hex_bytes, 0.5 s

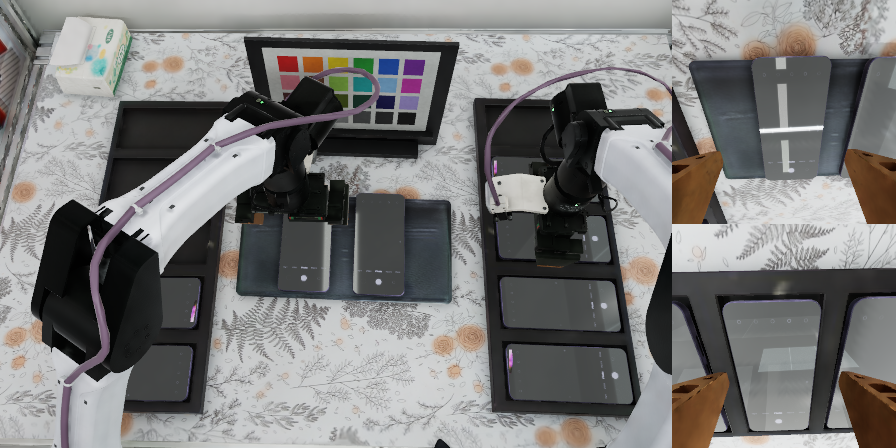R 283 814 375, -4 100 2, 6 -2 100, 88. L -73 787 376, 4 100 5, 100 -4 -5, 97. Camera 863, -2 91 42, 100 2 0

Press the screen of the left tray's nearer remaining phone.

7B47EF8DF80F7EE7F81817FA8488F480C7F6809025
